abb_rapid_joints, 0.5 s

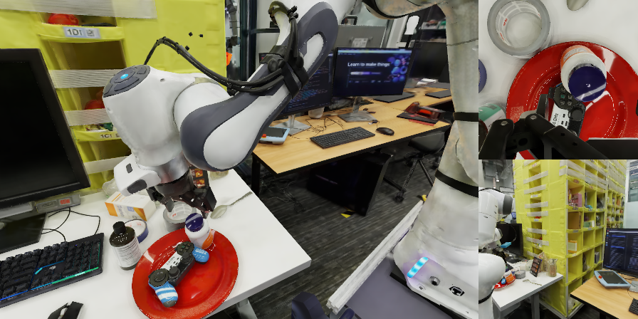R joints 19 23 35 -113 -34 122 -53, 419 -406 161, -24 -17 -95, -59 80 1, 88. Camera 579 -16 533, -55 -68 -49, -78 63 0
MoveAbsJ [19.3,22.7,34.9,-113.0,-34.5,121.6,-53.0], vmax, fine, tool0;
g_MoveTo 87.6;

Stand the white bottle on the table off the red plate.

MoveAbsJ [19.7,26.5,31.8,-115.3,-39.0,127.2,-51.1], vmax, fine, tool0;
